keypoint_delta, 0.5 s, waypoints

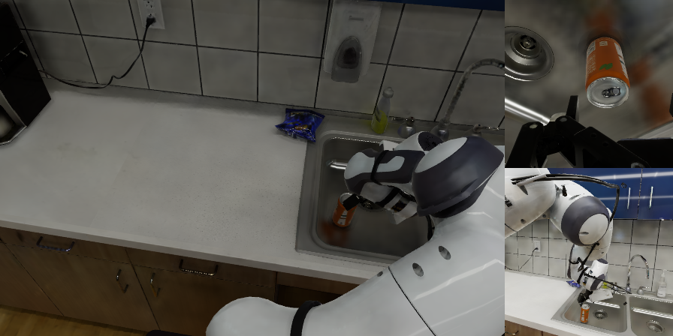R 292 907 710, -23 93 31, -81 -1 -58, 86. Camera 1115, 0 74 67, 100 0 0

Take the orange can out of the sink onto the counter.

R485568529503501499503502500
